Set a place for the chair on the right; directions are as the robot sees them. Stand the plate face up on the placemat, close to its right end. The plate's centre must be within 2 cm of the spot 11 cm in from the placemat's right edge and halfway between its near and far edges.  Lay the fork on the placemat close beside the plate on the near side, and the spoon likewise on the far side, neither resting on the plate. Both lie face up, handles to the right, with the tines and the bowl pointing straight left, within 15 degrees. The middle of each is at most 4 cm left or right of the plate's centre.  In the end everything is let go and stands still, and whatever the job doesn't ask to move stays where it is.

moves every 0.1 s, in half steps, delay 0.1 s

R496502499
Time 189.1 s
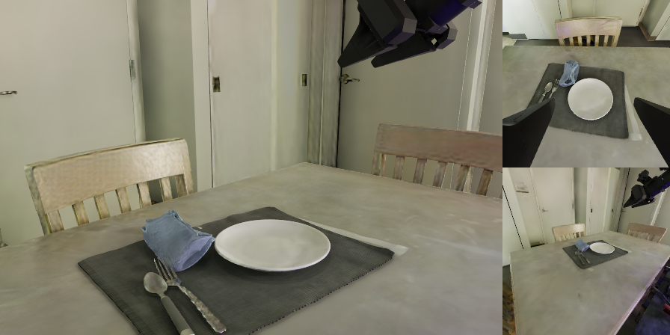C514 R534499385439561551565500576087

R486506502494500499500
R469512504488502498500
R455518504482502496500
R439528500479504493500
R428538498475504493500
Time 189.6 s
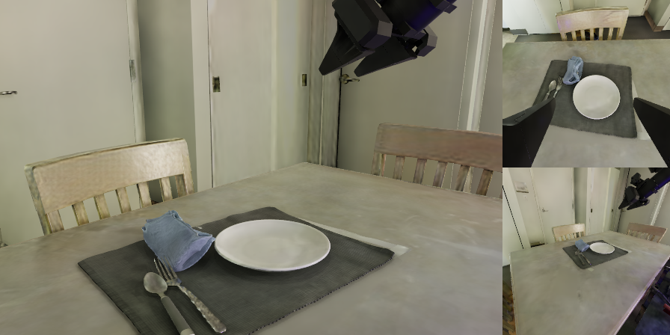C514 R527503386442567546566505575086

R418548497473506490500
R411558490471508488500
R406572481470508484500
R404582475472510482500
R406592467474510480500
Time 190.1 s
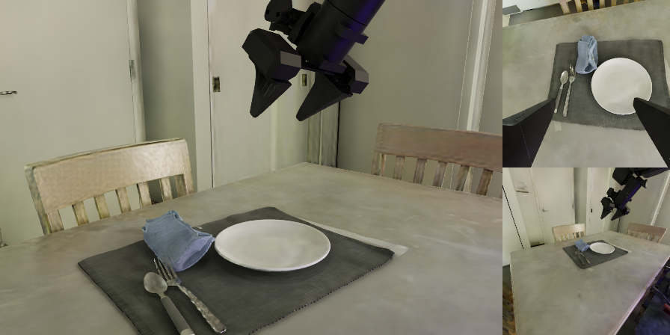C514 R505518383453582531571515568086

R411600460476512481500
R418606453479512479500
R426608448481514479500
R437608443485512478500
R449604443489512478500
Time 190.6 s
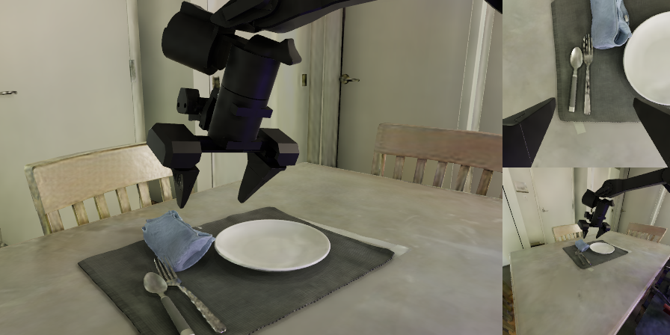C514 R485545372472594518581513558086

R461596446491510481500
R472584452492510483500
R479568461496508487500
R486552470497504492500
R492530483499504496500
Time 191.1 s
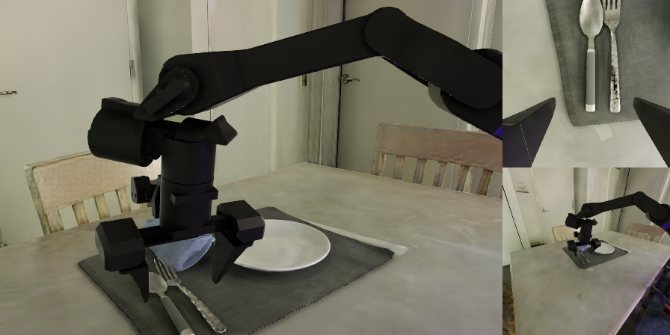C514 R477567360489598514586503551086

R497508494
hold
hold
hold
hold
R500506502500498500460
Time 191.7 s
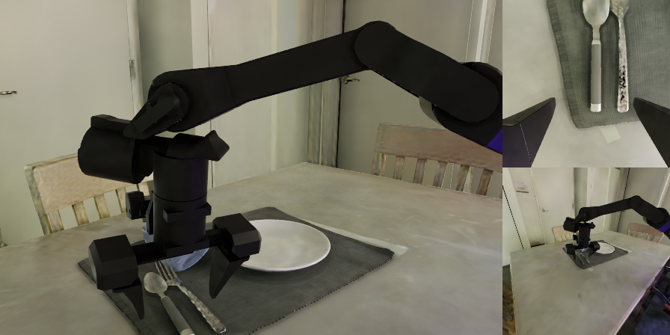C514 R476570358490599513587502550086

R502512500500498500460
R504514501500500498460
R502510500500500500477
R500508500
R502510498
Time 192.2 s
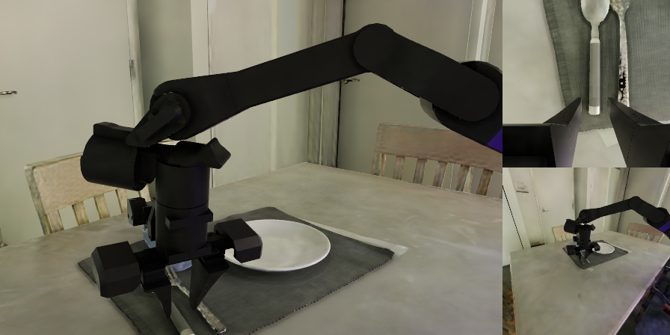C514 R477572358491599513586501550028

R500510500
R502510500
R502508500
R500510498
R498508498
